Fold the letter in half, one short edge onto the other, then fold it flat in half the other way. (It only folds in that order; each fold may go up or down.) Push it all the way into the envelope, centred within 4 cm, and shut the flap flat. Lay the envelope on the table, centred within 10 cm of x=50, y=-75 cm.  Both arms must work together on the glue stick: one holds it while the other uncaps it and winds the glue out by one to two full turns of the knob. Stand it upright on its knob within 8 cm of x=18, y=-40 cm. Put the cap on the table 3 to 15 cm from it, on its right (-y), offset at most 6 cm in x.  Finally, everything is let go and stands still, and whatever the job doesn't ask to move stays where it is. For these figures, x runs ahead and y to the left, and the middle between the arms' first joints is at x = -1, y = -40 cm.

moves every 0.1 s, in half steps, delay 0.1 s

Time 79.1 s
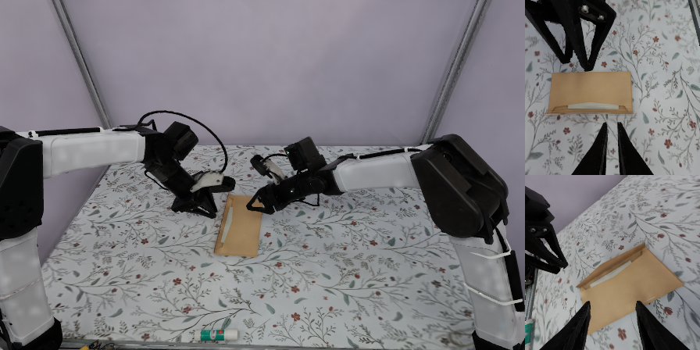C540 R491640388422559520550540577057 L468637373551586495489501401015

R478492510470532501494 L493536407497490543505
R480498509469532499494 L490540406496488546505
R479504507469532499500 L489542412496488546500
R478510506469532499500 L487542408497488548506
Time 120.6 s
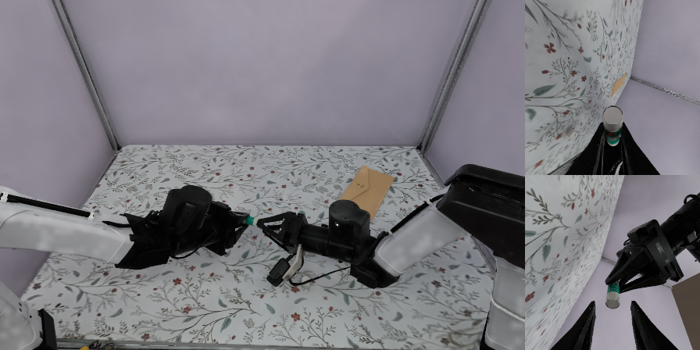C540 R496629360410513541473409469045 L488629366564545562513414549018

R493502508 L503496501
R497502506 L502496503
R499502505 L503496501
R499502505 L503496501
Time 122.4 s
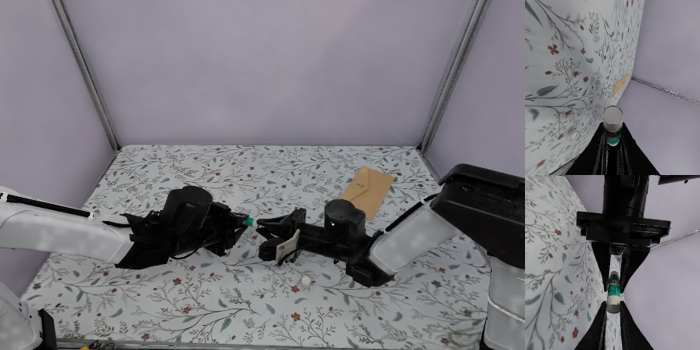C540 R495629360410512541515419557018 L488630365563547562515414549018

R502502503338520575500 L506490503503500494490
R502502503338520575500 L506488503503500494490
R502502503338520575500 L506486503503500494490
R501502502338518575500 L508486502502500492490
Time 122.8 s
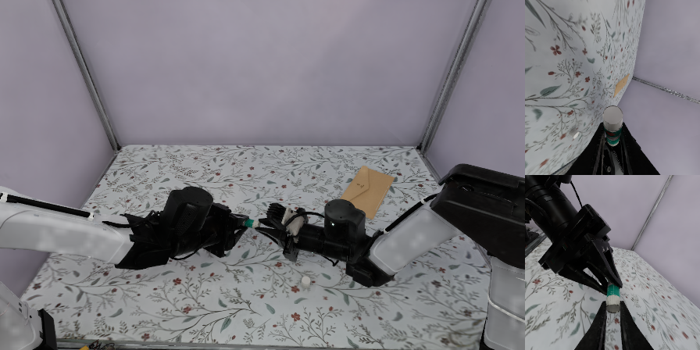C540 R495629360410512542540485590018 L488631365563547562516415549018

R500502500338518575500 L507486505502500492490
R500502500338518575500 L507484505502500492490
R499502498339518576500 L507484505502500492490
R498502497340518575500 L507486505502500492490
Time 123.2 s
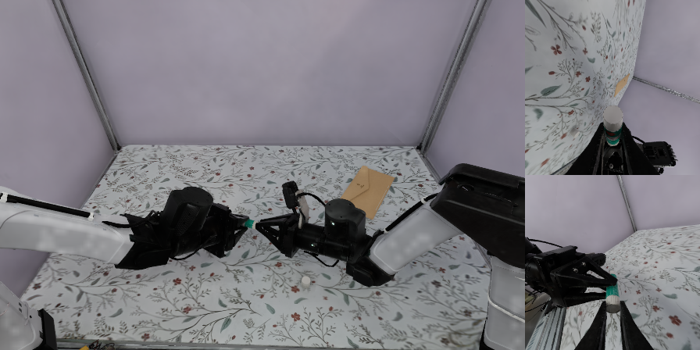C540 R496629361411512543541561568018 L488631365563548561516415549018

R498500497340518575500 L507486505502498492490
R497500495340516575500 L507486505502500492490
R497498495341516577500 L507486505503500494490
R496496493341516577500 L507486505505500493490
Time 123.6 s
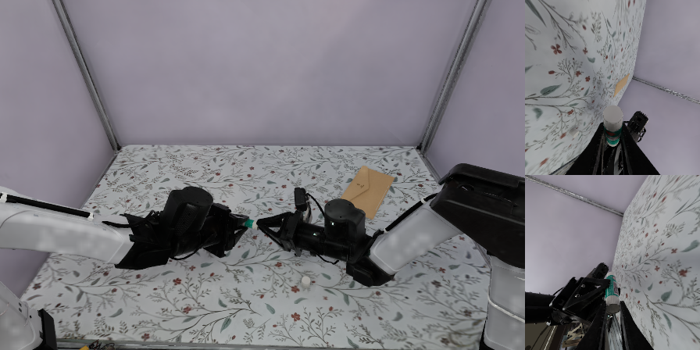C540 R496629362411514544517599503018 L488631365563547561516415550018

R496494493383510558500 L507486505505500493490
R496492493426506540500 L507486505503500494490
R494492494462502522500 L507486505503500494490
R494490494480498514500 L507486505503500494490
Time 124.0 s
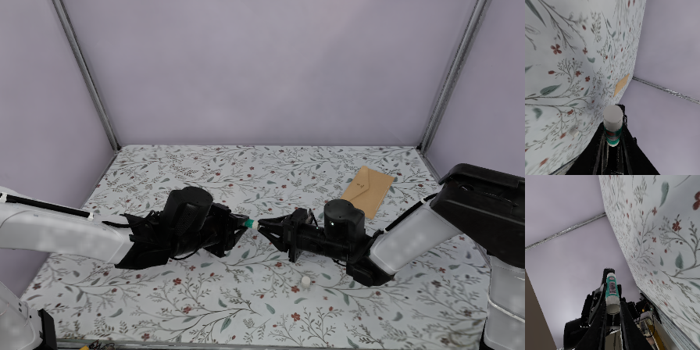C540 R496630362411515544494591458018 L488631365563547561516415550018

R494490494492498509525 L507486505503500494490
R494490494495498507525 L507486505503500494490
R494488494499498505519 L507488505503500494490
R495490496 L506492503
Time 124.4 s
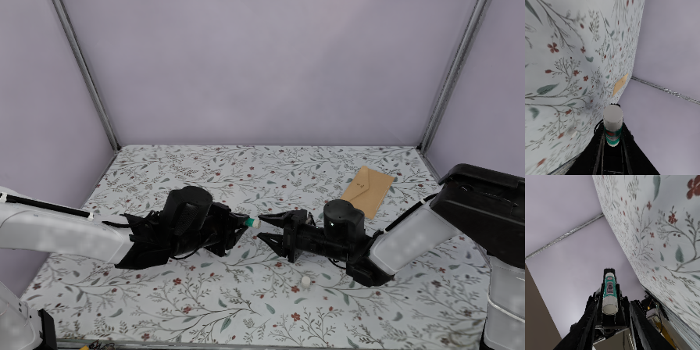C540 R496630361411515544492589454042 L489629365564545562514414549018

R499490498 L504496502
R499490498
R499490498542492485500
R499490498584488466500
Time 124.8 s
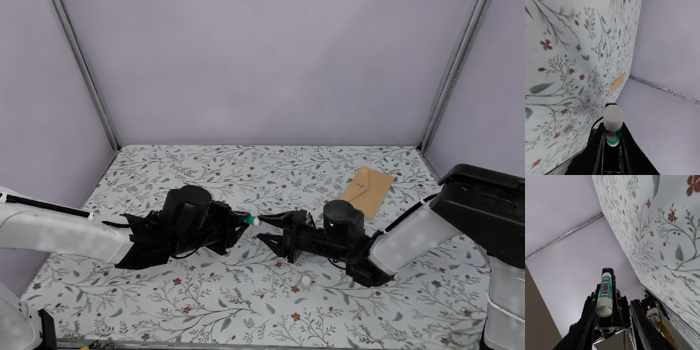C540 R496630361411515544493589455042 L489629366565544562512413548018

R499490498621482446500
R499490498642480437500
R499490498652480431500
R499490498658478430500 L500504500
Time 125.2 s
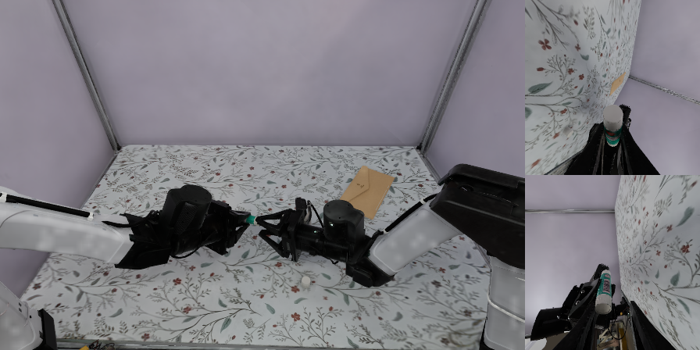C540 R496630361411514544520598509042 L489628366565544562512413548018

R499492498660478429500 L499506498
R499492498662478428500 L500506500
R499492498662478428500 L500504500
R499492498662478428500 L500506500
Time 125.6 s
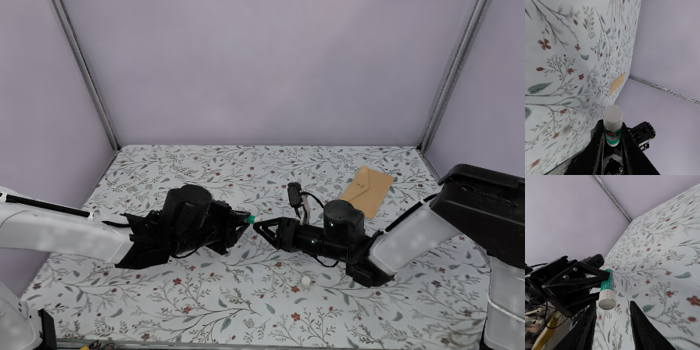C540 R496630361411514543543557570042 L489628366565544562512413548018

R499492498661478426500 L500506500
R499492498661478426500 L499506498
R499492498661478426500 L499506498
R499492498661478426500 L499506498
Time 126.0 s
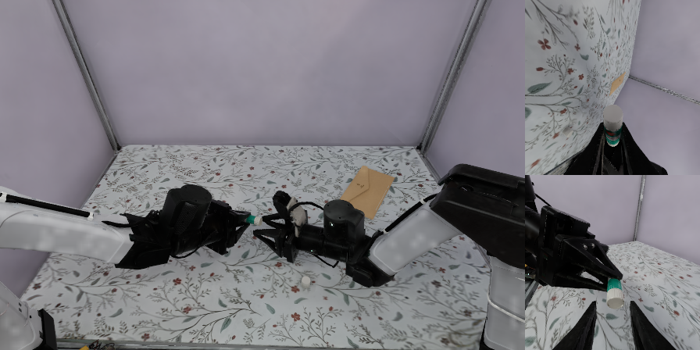C540 R496630361411514543540481589042 L489628366565544562512413548018

R499492498661478426500 L499506498
R499492498661478426500 L499506498
R499492498661478426500 L499506498
R499492498661478426500 L499506498
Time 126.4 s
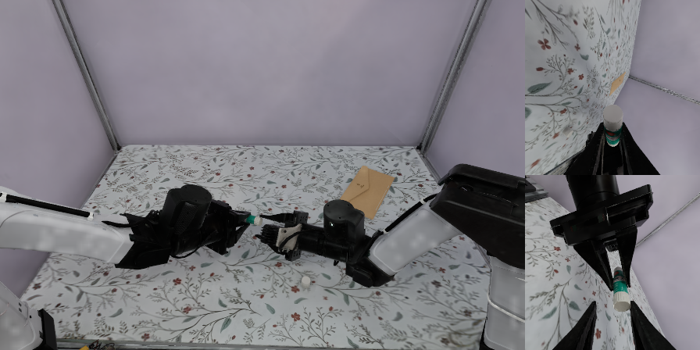C540 R496630361411514543513417554042 L489628366565544562512413548018

R499492498659478427500 L499506498
R499492498659478427500 L499506498
R499492498618484448500 L499506498
R499492498576488468500 L500506500
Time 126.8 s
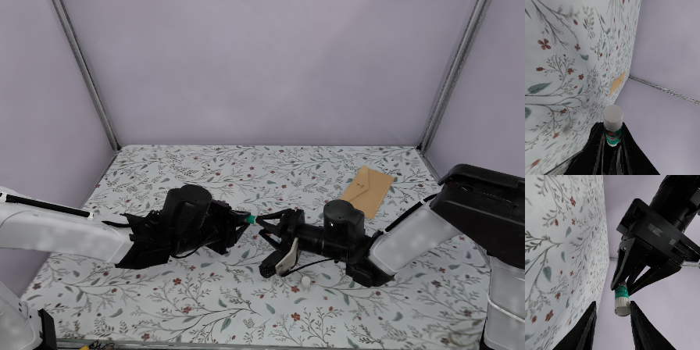C540 R496630361411514543478403487042 L489628366565544562512413548018

R499492498539494484500 L500506500
R499494498521496493500 L498504501
R499494498512496498500 L500504500
R499494498509498499500 L499506498
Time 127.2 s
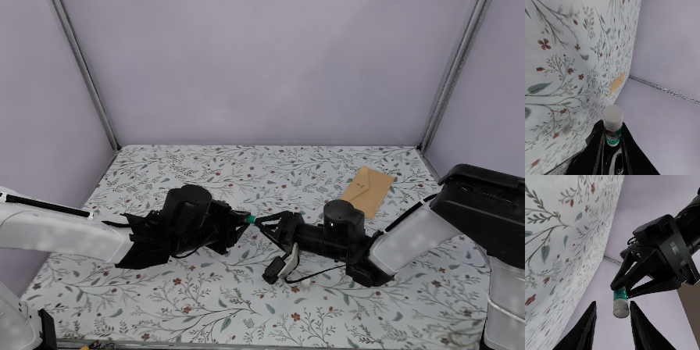C540 R496630361411514543472408472042 L489628366565544562512413548018

R499492498505498501500 L500504500
R499494498 L499506498
R499494498 L498506501
R499494498 L499506498
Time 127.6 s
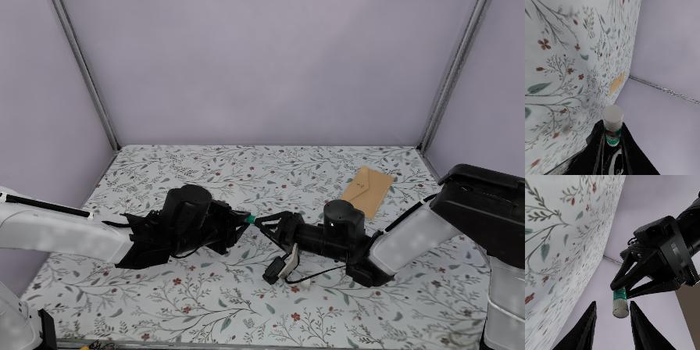C540 R496630361411514543472409471042 L489628366565544562512413548018

R499494498 L499506498
R499494498 L499506498
R499494498 L498506501
R499494498 L498506501
R499494498 L500506500
R499496498 L499504498
L499506498
L499506498
L498506501
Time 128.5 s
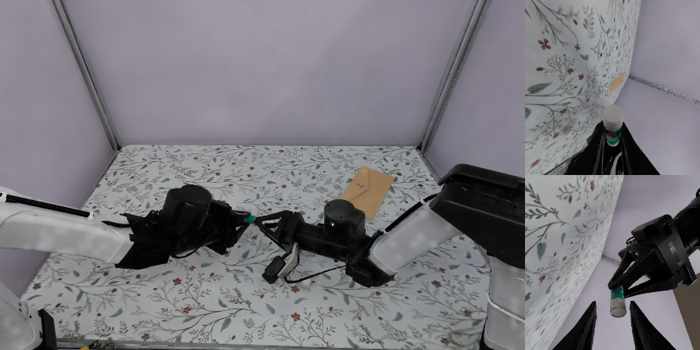C540 R496629361411513543473409470042 L489628366565544562512413548018

L498506501
L500504500
L499506498
L500504500
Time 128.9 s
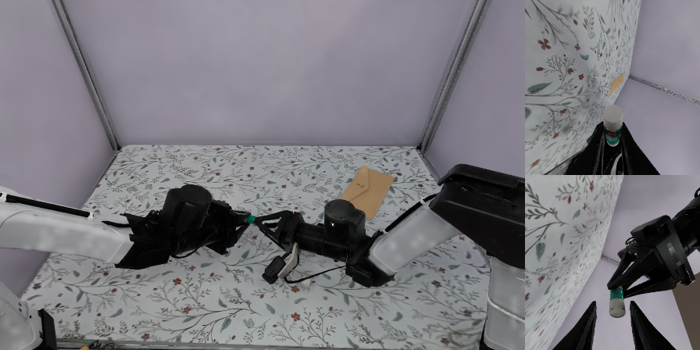C540 R496629361410512543473409469042 L489628366565544562512413548018

L500504500
L500506500
R502498499 L500506500
R503494498 L499506498
R503494498 L500506500
R503494498 L499504498
R503494498499500498469 L500506500
R503494498499500498469 L499506498
R503496498499500498480 L498504501
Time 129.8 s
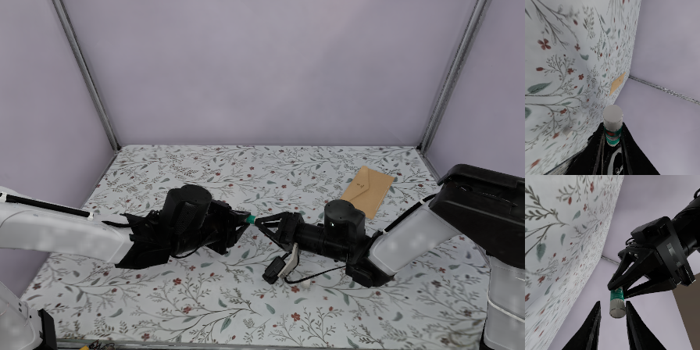C540 R495629360410512541474409469018 L489629366565544562512413549018

R505500501499502498494
R505500501499502498494
R505500501499502498494
R505500501457506518504
R505500501415512537500
R505500501379516554500
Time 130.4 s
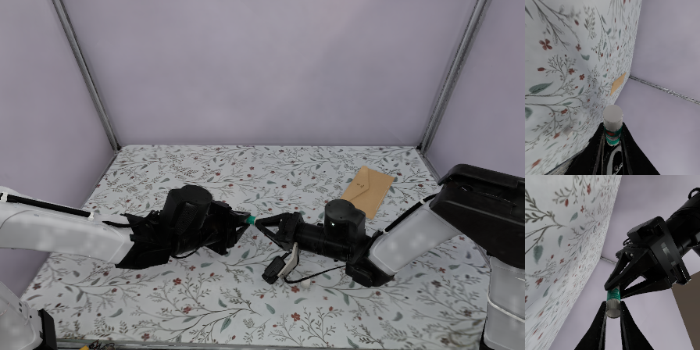C540 R495629360410511541478405479018 L489629366565544562512413549018

R506500503357518564500
R506502503345518568500
R506504503339518569500
R506504503337520570500
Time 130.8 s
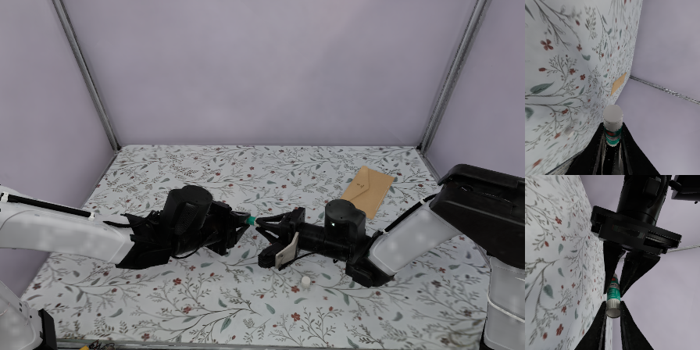C540 R495628360409510541508409541018 L489629365564545562513414549018

R505506501336518571500
R504506500336518571500
R505508501333518570500
R505508501333518570500 L501496502
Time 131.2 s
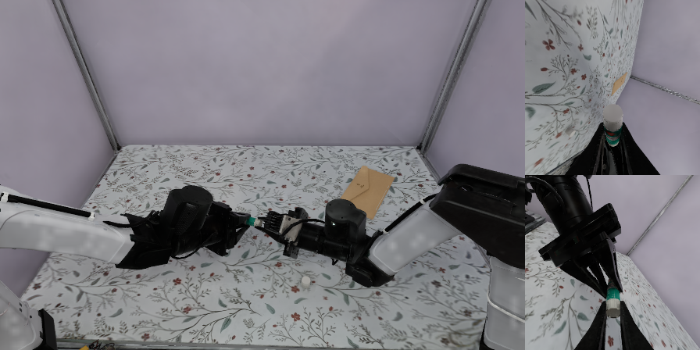C540 R495627360410509542537464586018 L489629365564545562513414549018

R504508500331516571500 L499496503
R503510498331516571500 L499494503
R502510496331516571500 L499496503
R501510495332514573500 L499494503
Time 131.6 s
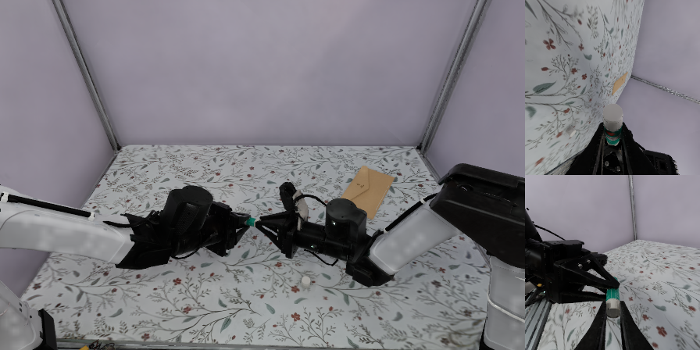C540 R496627361411510544543542580018 L489630365565546561514414549018

R500508493332514573500 L499496503
R499508491334514572500 L499496503
R498506489335514574500 L499496503
R498504488337514573500 L498496504
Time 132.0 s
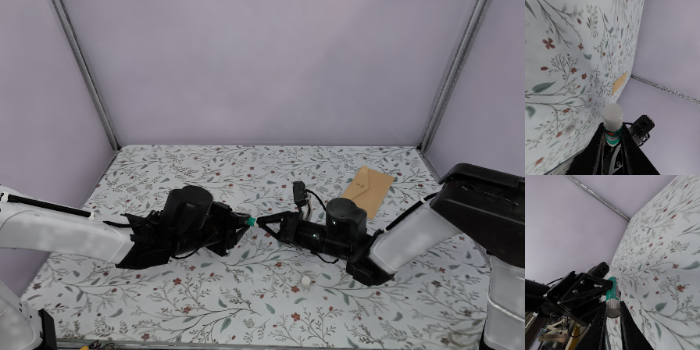C540 R496628362411511545523594523018 L489629365565545561513414549018

R498502488338514575500 L498496504
R497500486380508555500 L499496503
R497500486421504536500 L498498504
R495498487458500519500
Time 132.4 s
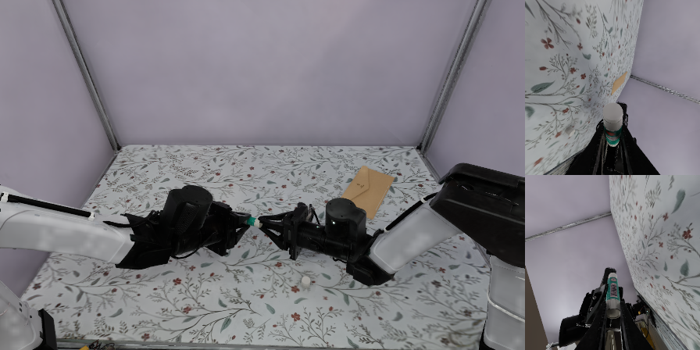C540 R497628362411512545494593463018 L489629365565545561513414549018

R495496487477498508500
R495496487487496505500
R495496487492496502500
R495496487494496501500
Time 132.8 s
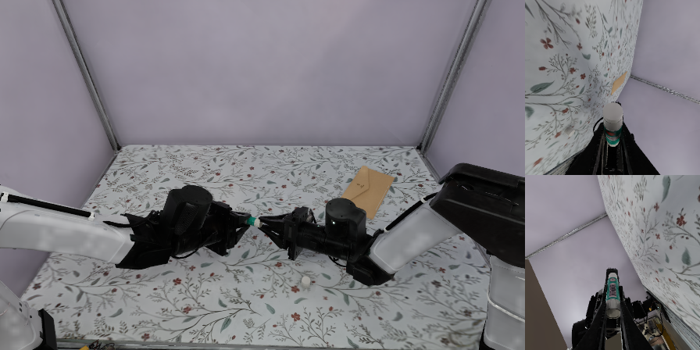C540 R497629362411512545490590457018 L489629365565545561513414549018

R495496487496496500500
R495496487496496500500
R495496487
R495496487
R495496487
R495496487
R495496487
